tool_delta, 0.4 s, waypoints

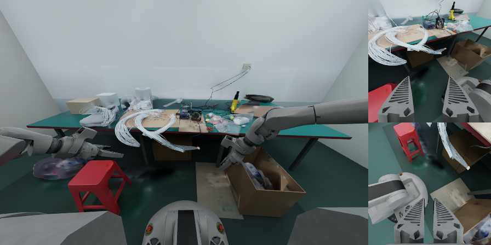R 240 537 435, -31 94 17, 52 2 85, 29. L -403 442 454, 35 71 62, 88 0 -48, 119. Base. Camera 586, 1 47 88, 100 -1 0

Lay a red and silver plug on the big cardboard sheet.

R494512492497501503501 L501500500500500500500 B500500500
